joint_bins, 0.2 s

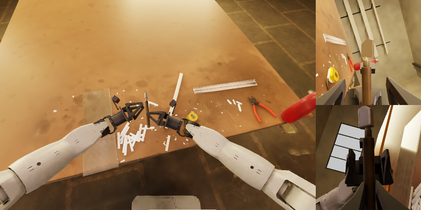R joints -18 -29 56 84 -100 -18 31, 503 102 162, 33 94 12, 28 2 -96, 14. L joints 21 52 -60 -86 115 12 43, 541 141 174, 51 -85 12, -29 -3 96, 53. Torso joints -177. Base. Head 0 58. Camera 159 63 810, 52 0 -85, 0 -100 0

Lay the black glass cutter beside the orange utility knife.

128 128 128 128 128 128 128 0 128 126 128 128 128 127 126 154 128 128 128 128 128 128
